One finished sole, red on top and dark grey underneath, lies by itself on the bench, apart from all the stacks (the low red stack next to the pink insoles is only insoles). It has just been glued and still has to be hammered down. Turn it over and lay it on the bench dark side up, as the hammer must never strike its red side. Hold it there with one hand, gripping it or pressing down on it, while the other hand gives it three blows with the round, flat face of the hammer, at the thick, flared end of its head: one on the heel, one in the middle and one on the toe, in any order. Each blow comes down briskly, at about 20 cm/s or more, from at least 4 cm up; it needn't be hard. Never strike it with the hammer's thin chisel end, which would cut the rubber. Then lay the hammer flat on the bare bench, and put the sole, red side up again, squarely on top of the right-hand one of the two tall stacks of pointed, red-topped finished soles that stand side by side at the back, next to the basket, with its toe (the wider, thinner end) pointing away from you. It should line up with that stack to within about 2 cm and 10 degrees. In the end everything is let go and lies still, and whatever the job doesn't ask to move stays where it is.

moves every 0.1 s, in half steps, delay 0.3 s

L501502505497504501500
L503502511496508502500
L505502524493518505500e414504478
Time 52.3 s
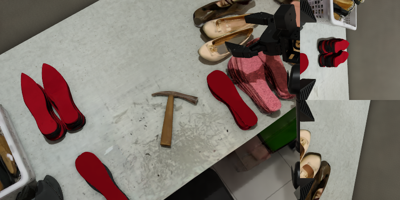C573 R560695368435557551560498580108e606684255 L443699238464525590593499537108e498650111

L508506535487526506500e384508477
L512504544484534507500
L510502547486536508500
L507502548485536510500
L507504548485536510500
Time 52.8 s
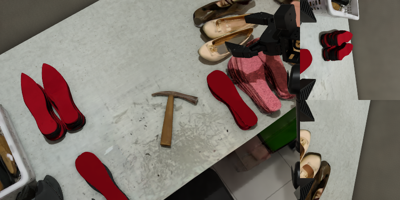C573 R560695368435557551560498580108e606684255 L445702243477532592597503523108e485651109

L507502548485536510500
L506502550485536510500
L506502550485536510500
L504502549485534510500
L504506549485534510500
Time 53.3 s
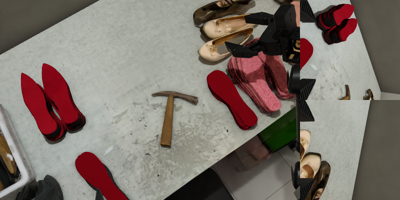C573 R560695368435557551560498580108e606684255 L449705255507547588599510486108e457658116

L507506548485536510500
L507508548483536509500
L506508550483536509500
L504508549483534509500
L504508549483534509500
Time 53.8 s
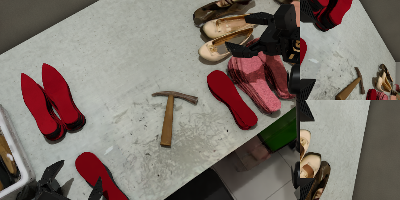C573 R560695368435557551560498580108e606684255 L452707265528559576590512457108e432661132

L506508550485536510500
L505506551485536510500
L509506544485534510500
L507506539487534511500
L509506517490534513500
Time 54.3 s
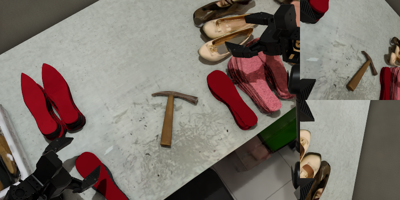C573 R560695368435557551560498580108e606684255 L454710275544572553570509429108e416660158

L509504501495534513500
L511506481500536516500
L511506469502536517500
L509506461501536519500
L510504462502536520500
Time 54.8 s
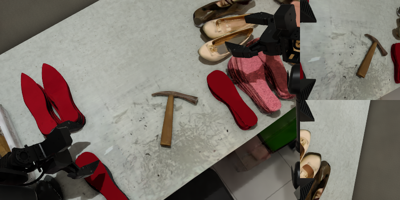C573 R560695368435557551560498580108e606684255 L456712279549581531544508410108e413661176

L511504460503536518500
L511506460502536517500
L509506461501536519500
L510504462501536519500
L510504462503536518500
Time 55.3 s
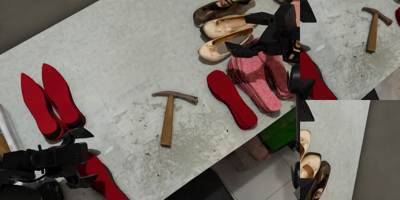C573 R560695368435557551560498580108e606684255 L459713269543589518511514402108e411658177

L510504462503536518500
L511504460501536519500
L511504460502536517500
L513504461502538517500
L511504460502536517500
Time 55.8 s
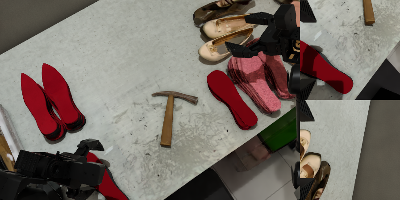C573 R560695368435557551560498580108e606684255 L461715259531595507477515404108e410656178

L513504466502534517500e492486509
L511504469503530515500e491484511
L505502475502524513500
L505502480501518510500
L505500484500516507500
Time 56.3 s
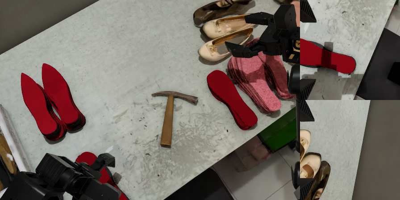C573 R560695368435557551560498580108e606684255 L464716249516599501444510417108e409655180

L506500485500516507500
L504502489500514507500e492484509
L505500491501510503500e491480508
L501500491500508504500
L502500489501510505500
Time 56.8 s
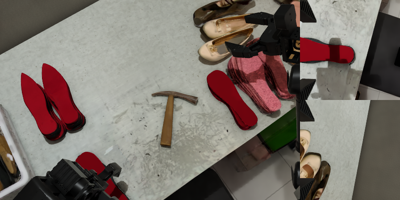C573 R560695368435557551560498580108e606684255 L465717245509600499433506426108e409653181

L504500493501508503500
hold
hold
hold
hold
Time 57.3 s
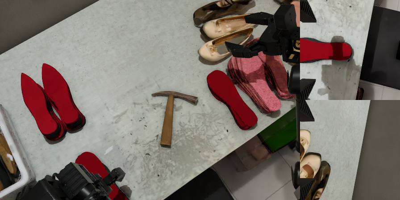C573 R560695368435557551560498580108e606684255 L466717243507600499429504430108e408652182

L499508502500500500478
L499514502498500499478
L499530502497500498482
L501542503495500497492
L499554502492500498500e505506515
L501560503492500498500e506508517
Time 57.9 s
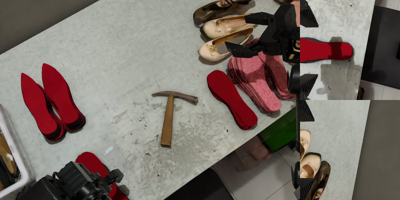C573 R560695368435557551560498580108e606684255 L465719244507600499429504430091e408652183

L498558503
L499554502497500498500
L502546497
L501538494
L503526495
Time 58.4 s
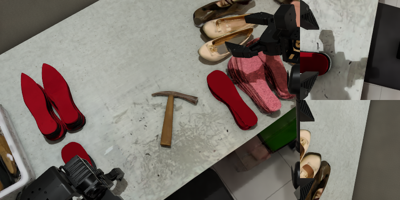C573 R560695368435557551560498580108e606684255 L465732245509599494428502430087e410655186

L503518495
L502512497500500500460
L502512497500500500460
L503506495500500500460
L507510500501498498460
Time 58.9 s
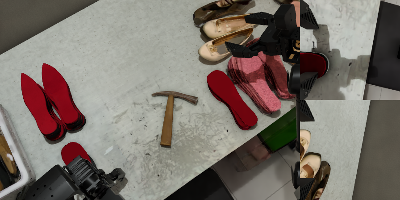C573 R560695368435557551560498580108e606684255 L465737245509599493428502430087e411657186

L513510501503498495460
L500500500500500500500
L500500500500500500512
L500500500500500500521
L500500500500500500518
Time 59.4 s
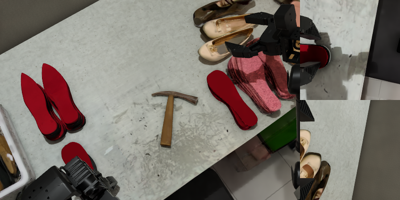C573 R560695368435557551560498580108e606684255 L462734242505599490428497431043e410655185

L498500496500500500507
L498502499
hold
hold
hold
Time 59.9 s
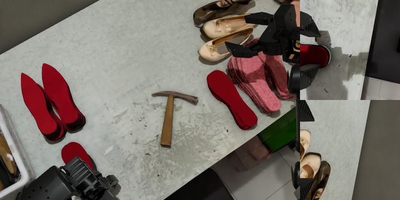C573 R560695368435557551560498580108e606684255 L462734242506599490428497431059e410655185

L498492499500500500533
L498482499500500500533
L485472510502502501525
L474468524504504500509
L464480530506504501500
L466492527505504503500
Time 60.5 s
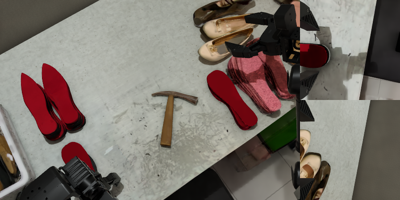C573 R560695368435557551560498580108e606684255 L462732242506599490427497432086e410654185

L472498521503504502500e492482509
L479498520503504502500e492480509
L480498514
L484500512502502501500
L489500512
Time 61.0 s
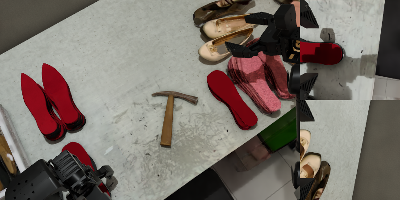C573 R560695368435557551560498580108e606684255 L455729248504600493424499435091e408651187

L489498512503502499500
L490498513
L491498511502502501500
L496498507
L500498504
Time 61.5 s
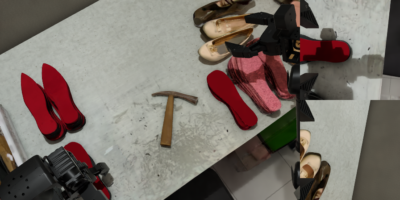C573 R560695368435557551560498580108e606684255 L451729250504600494423499436091e408649188

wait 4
L501504503503500499495
L501510503503500499495
L501522498
L500532496
L503538495
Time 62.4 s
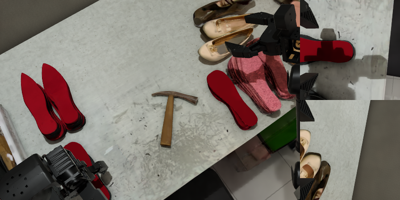C573 R560695368435557551560498580108e606684255 L451730251504600496423500437090e408649188

L503540495
L503532495498502499500
L501522494
L502510497498500499460
L503506495498500499460
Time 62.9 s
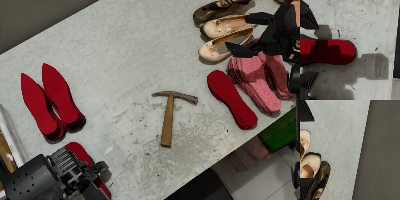C573 R560695368435557551560498580108e606684255 L451737252504600497422501437087e409651189

L503504495498500499460
L503504495498500499460
L503504495498500499460
L503504495498500499460
L503504495498500499460
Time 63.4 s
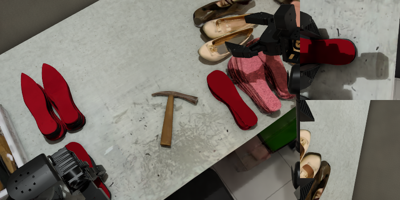C573 R560695368435557551560498580108e606684255 L450738252504600496422501437059e409652189

R498500496504498500500 L505496496500502500490
R495500493507494500500 L505490499503502499490
R489502482514490499500 L511472502506504497490
R485502478522486499500 L509458508510506494490
R481506468526482499500 L511444518516508493490
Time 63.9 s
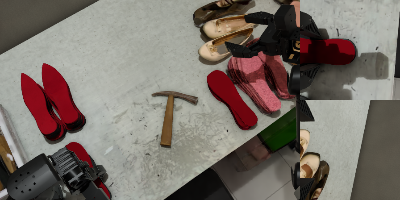C573 R560695368435556551559496580108e606685254 L451738251504600496422501438059e409652189

R482506467531480499500 L513440521518508492490
R482510467532480497500e525496445 L522446522521510487490
R482512467530480496500e533490455 L528452523523514484490
R482514464528478495500 L530458524526516483490
R482510464529478498500 L532460528530516480490
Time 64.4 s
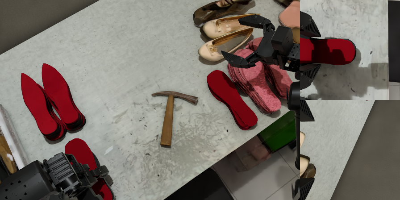C573 R555693362427544553546475585108e606687243 L456728253511599506418513444059e407648185

R481508466529480498500 L534462525528514479490
R480510467529480498500e526488492 L534464522525514480490
R480508467532480497500e529486503 L535464523527516481490
R482510467530478496500 L534466525528516479490e500504479
R480510467530478496500 L535466523528516479490e502508480
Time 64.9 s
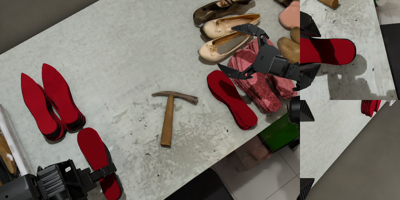C573 R549693353417529548528447580108e611685237 L466718259534590527417542463059e405645178

R479506472532480497500 L535466523526516478490
R477502473532480497500 L535464523527516481490
R478500474529480498500 L533466524527514481490
R479494472515482502500 L533466524527514481490
R478492471503484502500 L533468524526514483490
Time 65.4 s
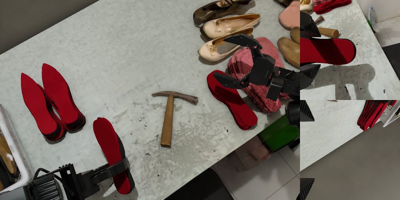C573 R544694345410519539514427567108e614684239 L476711264553575539423562486059e405645175

R476484465487486506500 L529470526527512486490
R477478464474486508500 L531472527528512488490
R478480457467486509500 L530470529529510489490
R477480456464488509500 L532468528530510488490
R477480456464488509500 L532470528528512488490
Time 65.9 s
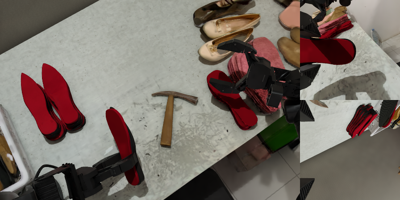C573 R539691338405514527507425566108e615683243 L484704270569555547433573512059e406647173

R478478455464488509500 L532470528528512488490
R478478457464488509500 L528468532529510487490
R478478455464488509500 L527472529528510488490
R477478456464488509500 L529472530528510488490
R477478456464488509500 L530470529528510488490e518536513
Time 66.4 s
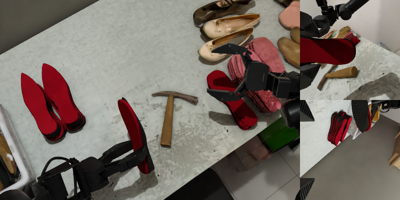C573 R533685328401511513506450587108e620680239 L493697276579535550444574538059e408651175

R478478457464488509500 L528472528528510488490e521538515
R478476457464488509500 L527470529529510487490
R478476457464488509500 L526470531529510487490
R478476457464488509500 L527472529528510488490
R480478458463488508500 L528474528528510488490
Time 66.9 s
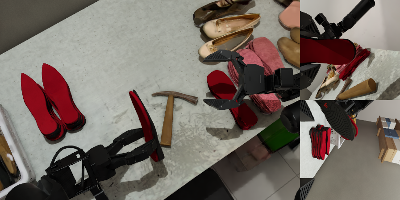C573 R528679318400504501500481598108e624677236 L501691283587514548456567560059e412659178

R479478460463488508500 L528472528528510488490
R480478463467490509500 L526474527526510487490
R482482467473492507500 L521478524522508490490
R487486471478492506500 L517484519518504492490
R490488478481494505500 L513484517515504495490
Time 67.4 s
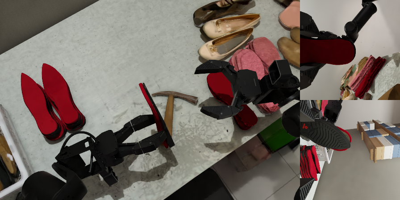C573 R522672308401492491489516598108e627674235 L509683290592491538472552581059e418667186

R491490483485496503500 L511488513512504495490
R493494484489496503500 L506488513511504497490
R494494487489496503500 L507486511511502497490
R494494490489496503500 L506486510509502496490
R495494488491498504500 L507486508509502496490
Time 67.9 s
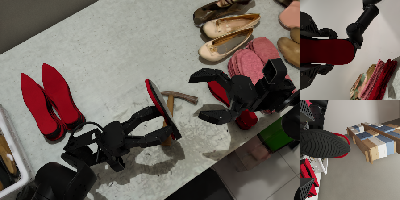C573 R520669303402487488484530594108e628674234 L512682292593483533477544587059e422671191

R494494487489498503500 L506490510509502496490
R494496490493498500500 L503490506506502497490
R498498496 L500494504
L498494503
L498494503
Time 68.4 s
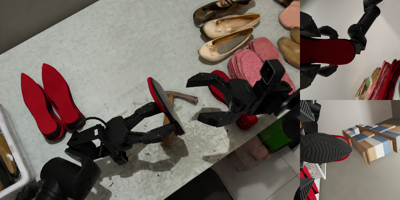C573 R519667301402483487481538591108e628674234 L514680294593478529481539590059e425673194

L498494503
L499494502
L499496502
L499496502
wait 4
R494500499
R485498498
R469494494
R458490492
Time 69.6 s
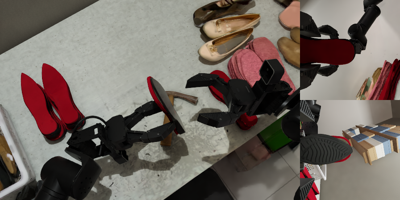C573 R518667300402483487481538590108e628674234 L514679295593478529481538591058e425673195

R452488491
R449486491
R458488492
R471490495502498501500
R486496496501498498460
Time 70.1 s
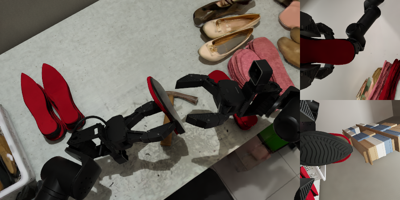C573 R510666299402484487482539590108e626676236 L514679295593478529481538591058e425673195

R494496499500498500460
R498498499502500501460
R500498500502500501460
R498500499500500500460
R498502499500500500460 L502502497
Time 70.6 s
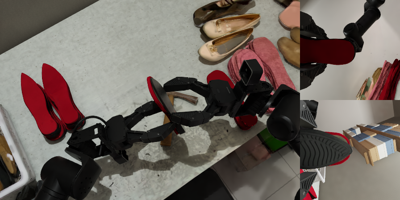C573 R505665299402484486481538590073e623677239 L514679295593478529481538591058e425673195

R498502499500500500460
R498502499500500500460
L501502498500500500526
L501502498500500500526
L499502497500500500524
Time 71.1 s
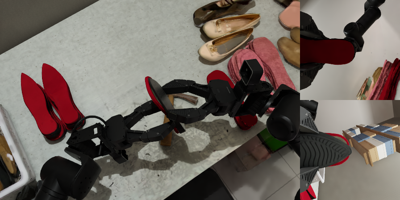C573 R505665298402484486481538590070e623678239 L514679295593478529481538591058e425673195

L497504501499500502510
R506496501 L488506497
R512498503 L480508495
R514504508502500497490 L468510491497498501500
R515512511504500493490 L460510486494496499500
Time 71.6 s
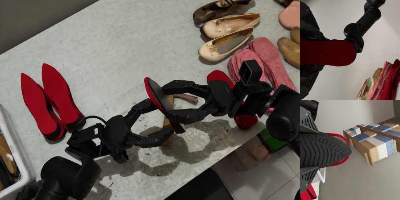C573 R505665298402484486481538590070e623678239 L514679294593477528481538591083e425673194

R500522521509498484490 L466510475487494499500
R484530528513498478490 L477510468482492499500
R467530534517498471490 L490508462478492499500
R456534537519496467490 L496508459474492497500
R452534539522494466490 L500504456474492497500
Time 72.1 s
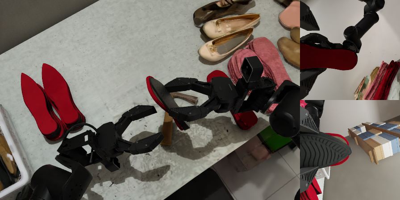C573 R505670302401495485484535592070e624675245 L507681289592479533479545587083e420670187

R450532538522494466490 L500506456473490498500
R451534536522494466490 L501504459474492497483
R453534537523494469490e458484584 L501504459474494497483
R458540533522490471490e452482579 L497504466479496497487
R461544528519486472490 L493502468481498496495
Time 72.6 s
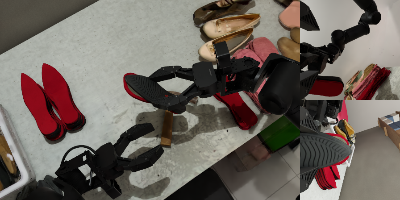C573 R494680311405527483490524597070e620671265 L507682279588486545474565572081e416665175

R465552524516484472490 L490502473484500495500
R466556522518482473490 L489502475486502496500
R467560520516480472490 L489502480487502495500
R467558520515480474490 L489502480487502495500
R467556520517482475490 L489502480485502494500
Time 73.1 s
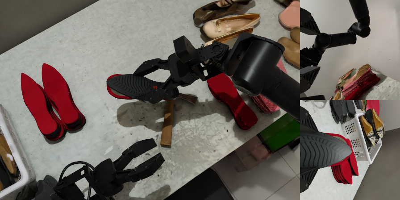C573 R486693317416551480484512598070e610667282 L506683272587490548476576560068e413660168

R468558519517482475490 L488502477484502495500
R467558518515480474490 L488502477486502496500
R466560519515480474490 L489500480487502495500
R467558520515482474490 L489500480487504495500
R470558520515482474490 L489502480487504495500
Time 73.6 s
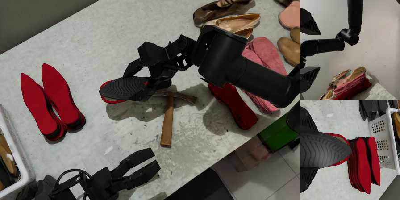C573 R479709322435572476470504595070e594662293 L503683266588491547482584550068e411656165

R474556517512484479490 L487502483489502496500
R478552515510488483490 L487502486489500498500
R490532510506494490490 L492502491494500499500
R492524507505498496490 L493502492494502499500e502500492
R495528509504498498490 L493502492494502499500
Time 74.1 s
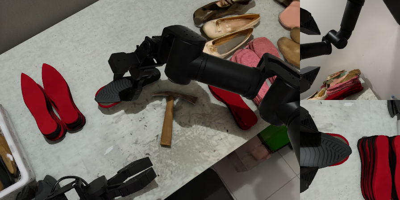C573 R472725326456587477456501590070e576659298 L501683261588491546488590541068e410653163

R495532504502498497490 L491502495494500499500
R496526502502500497490 L494502494
R497518505 L493504496496500500500
R496516502501498498490 L495502497
R498516503 L495502497
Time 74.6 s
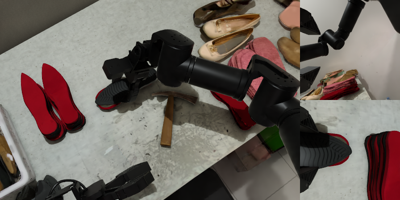C573 R470732327460589478453501589070e570659298 L500683259589492545490593537068e410652162

R499512502 L495502497498500499500
R500510504501500498490 L496500495
R498512503 L495502497496500500500
R498510503 L497502498
R501506503 L496502500
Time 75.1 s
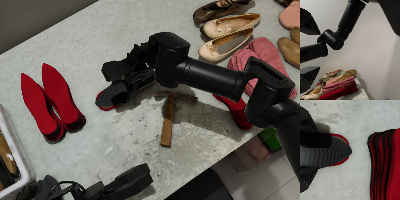C573 R469736328462590478453501588070e568659297 L500682258589492545491593535068e410652161

R502504504 L496502500
R503504502
R503504502e499508495
R503504502
R502506501
R502504501
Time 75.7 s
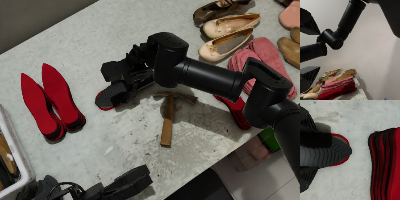C573 R469737328462590479452501588070e566659297 L500683257589492545491594533068e409651161

R502504501
R502504501
R502502501501500498533
R504502500501500498533
R503500502501500498530
R501496503502500501514
